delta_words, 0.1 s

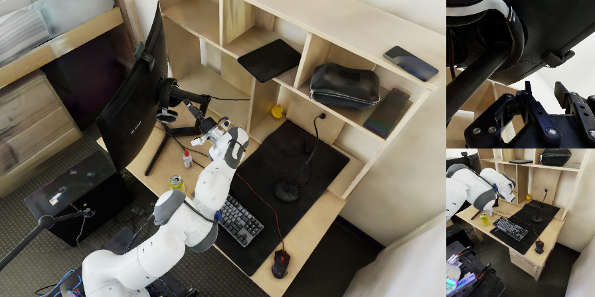R -159 994 904, -67 -38 64, -9 -81 -58, 39. Camera 1368, 0 83 55, 100 0 0

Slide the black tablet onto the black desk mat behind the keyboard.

R right 30 up 18 near 22 tipnear 6 cw 9 tipleft 2 open 1
